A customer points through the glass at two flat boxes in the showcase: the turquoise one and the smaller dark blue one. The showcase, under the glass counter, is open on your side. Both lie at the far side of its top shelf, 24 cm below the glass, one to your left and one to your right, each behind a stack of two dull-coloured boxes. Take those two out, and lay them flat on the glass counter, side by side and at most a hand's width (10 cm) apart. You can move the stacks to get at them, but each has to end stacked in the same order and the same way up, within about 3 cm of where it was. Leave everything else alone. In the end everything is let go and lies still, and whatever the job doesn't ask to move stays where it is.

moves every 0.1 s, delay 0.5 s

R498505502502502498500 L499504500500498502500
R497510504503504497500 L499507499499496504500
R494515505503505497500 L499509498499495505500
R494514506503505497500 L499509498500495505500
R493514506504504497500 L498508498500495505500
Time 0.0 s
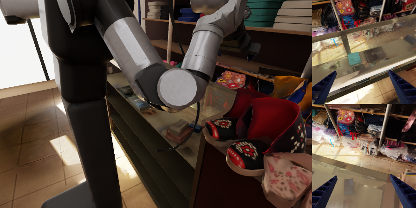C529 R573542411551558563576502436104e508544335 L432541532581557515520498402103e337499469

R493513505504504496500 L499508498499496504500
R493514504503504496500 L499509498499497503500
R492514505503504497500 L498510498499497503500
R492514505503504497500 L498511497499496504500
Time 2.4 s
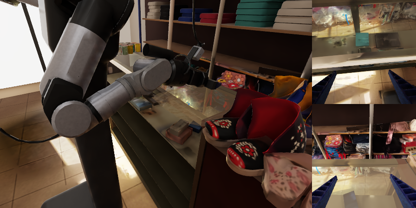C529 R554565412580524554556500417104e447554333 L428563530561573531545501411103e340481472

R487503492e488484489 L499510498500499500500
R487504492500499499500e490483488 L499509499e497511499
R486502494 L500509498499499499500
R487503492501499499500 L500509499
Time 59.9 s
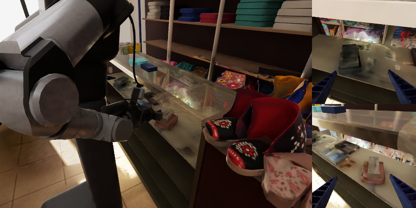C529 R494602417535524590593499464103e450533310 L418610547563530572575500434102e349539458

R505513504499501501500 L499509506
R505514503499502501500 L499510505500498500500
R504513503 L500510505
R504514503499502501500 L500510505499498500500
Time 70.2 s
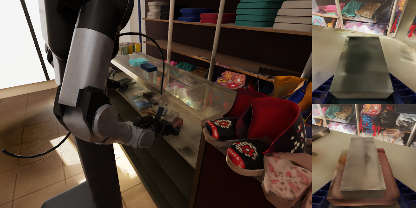C529 R520634431550534580585499447096e458559336 L437634562562534571575501434086e372556477

R504501491 L507499486500505500490
R504500492500502500490 L507500487500505500490
R504500491 L508500486500505500490
R504501491500502500490 L507500486500505500490
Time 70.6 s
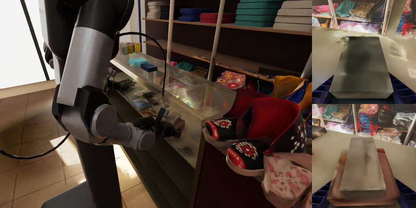C529 R522634428552534578583500445096e458558335 L440634556566534567571500430086e370556476

R504501491 L507500486500505500490
R503501492500502501490 L507500488501505500490
R502501495 L504499492501503500490
R502501496 L503500493500503500490
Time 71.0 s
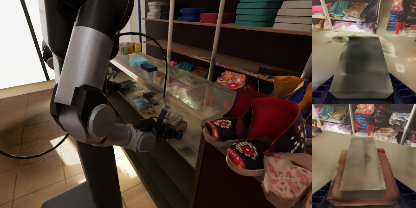C529 R523634425554534577582500443096e457558334 L443634552570534563567500426086e369555476

R503501495500502500490 L504500492500503500490
R503501494 L505500491500503500490
R502501494 L505500491500503500490
R502501494 L505500491500503500490
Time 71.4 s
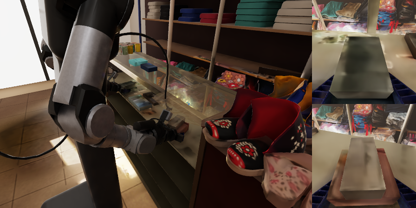C529 R525634422555534576581500441096e457557333 L445634547573534559563501422086e368554476

R502502495500501500490 L504499493500503500490
R502502496 L503499494
R501501496 L503499494500503500490
R501501497500501501490 L503500494
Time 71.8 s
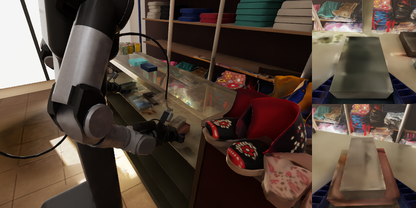C529 R526634420557534575580500440096e457557333 L447635544575534556560500420086e367554476

R501501497 L502500496
R501501498 L503500496
R501501498 L503502495500501500490
R501502498 L502502496
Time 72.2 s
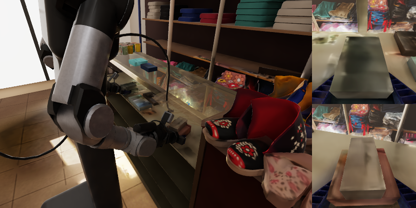C529 R527635418557534575580500439096e457557333 L448634541577534554557500418086e367554476

R501502498 L502502497
R501502499 L503501497500501500490
R501502499 L503501496
L503501497
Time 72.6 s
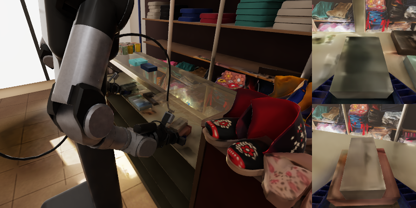C529 R527635417558534574579500439096e457557332 L449635540578534553556500417086e367554476

R500502499 L503501497500502500490
L502501497
R500502500 L501501498
R500501500 L502502498
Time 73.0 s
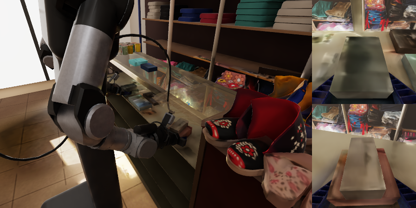C529 R527636417558534574579500439096e458557332 L449635539578534552556500417086e367554476

R500502500 L502503498
R500502500 L503502498
L502501498
L502500499
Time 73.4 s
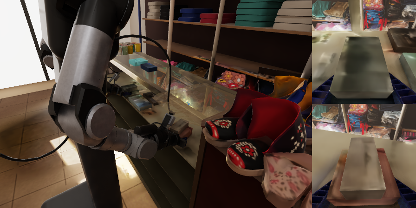C529 R528636416558534574579500438096e458557332 L449636538579535551554500416086e367554476

hold
hold
hold
hold
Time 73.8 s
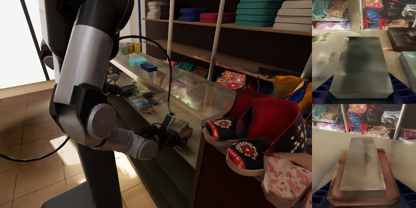C529 R528637416558534574579500439096e459557332 L450636537579535551554500416086e368554476

hold
hold
R500500500500501500514 L500500499500500500518
R500500500500501500508 L500500500500500500518
R500500499500500500507 L500500500500500500516
R500501498
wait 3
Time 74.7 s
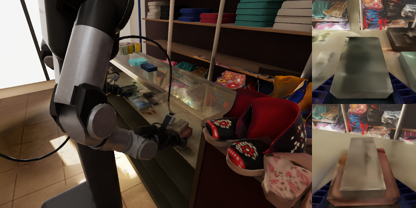C529 R528636416558534574579500438102e459557332 L450636537579534551554500416100e368554476

R496500496 L494500496
R493499492 L489499493
R491499489 L486499492
R491498489 L487498493
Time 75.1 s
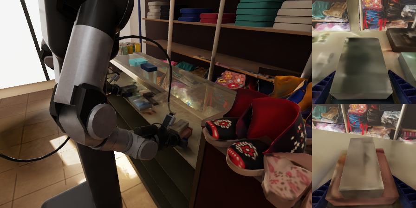C529 R528636416558534574579500438103e458557332 L450636537579534551554500416102e368554476

R491498489 L488498492
R492499489 L488498491
R492499489 L487498492
R492498489 L487498492
R492498490 L488498492
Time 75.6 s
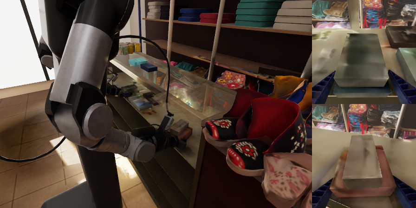C529 R525636412558534574579501438103e456555330 L445636534579534551554500416102e365553474

R493497491 L490498492
R493497492 L491498494
R494497493 L491498494
R497499496 L494498496
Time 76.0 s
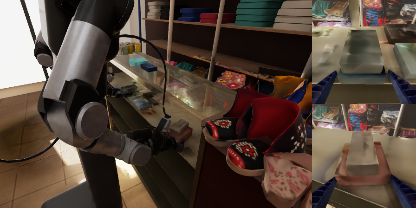C529 R522635408558534574579500438103e455553328 L441635531579534551554500416102e362551472

R496496495 L494496495
R495493493 L492492495
R495490493 L491489495
R497488494 L493487497
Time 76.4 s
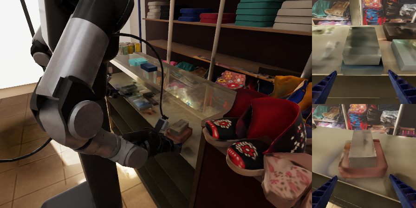C529 R519634405558534574579500438103e453551325 L437635529579534551554500416102e360549470

R497487494 L494486497
R498489495 L494488498
R499494497 L497494499
R501498498 L499498500
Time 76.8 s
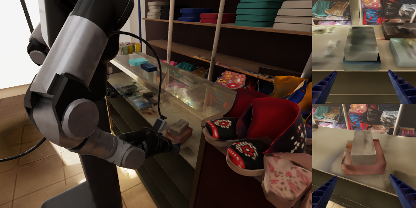C529 R517632403558534574579501439103e451549323 L434632527579535551554500416102e357547469

R501500498
hold
hold
hold
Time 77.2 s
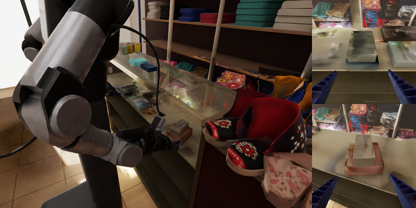C529 R516628402558534574579501439103e450546321 L432628526579534551554500416102e353544467

hold
hold
hold
hold
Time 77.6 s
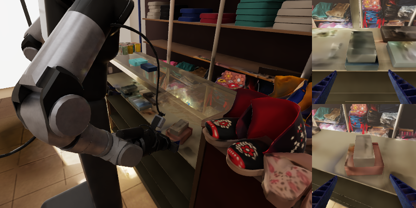C529 R516628402558534574579501439103e450546321 L432628526579534551554500416102e353544467

hold
hold
hold
hold
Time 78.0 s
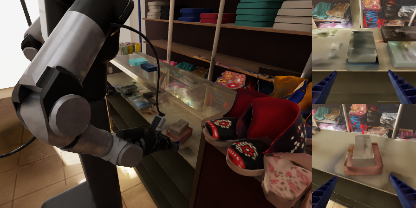C529 R516628401558534574579500439103e450546320 L432628526579534551554500416102e353543467

hold
hold
hold
hold
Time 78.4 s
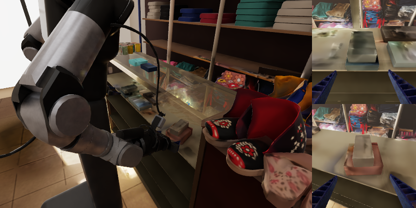C529 R516628401558534574579500439103e450546320 L432628526579534551554500416102e353543467

done
